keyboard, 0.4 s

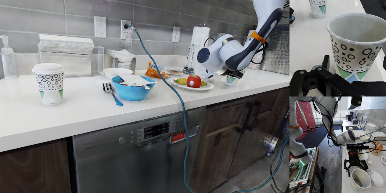R 534 185 970, 76 34 55, 59 0 -81, 89. Camera 247, 3 35 94, 100 -9 0

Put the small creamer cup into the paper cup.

> a19 r12 s14 x1
